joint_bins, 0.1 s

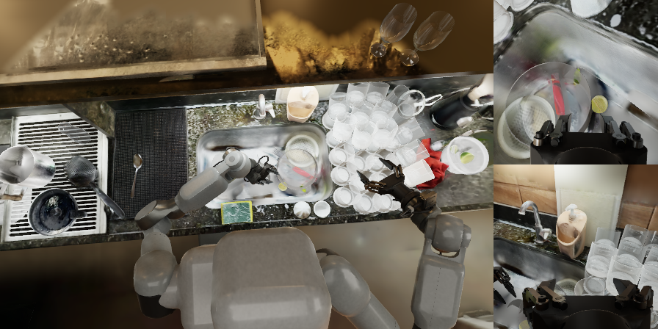R joints 42 -54 -64 124 56 -33 -52, 304 -441 420, 75 33 -57, 41 -91 1, 89. L joints 29 -73 30 -96 34 3 70, 338 -153 135, -7 -57 -82, -62 67 -42, 45. Camera 111 -14 1377, 23 -2 -97, -8 -100 0

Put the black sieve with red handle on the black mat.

128 128 128 128 128 128 128 255 128 126 130 133 130 127 126 128
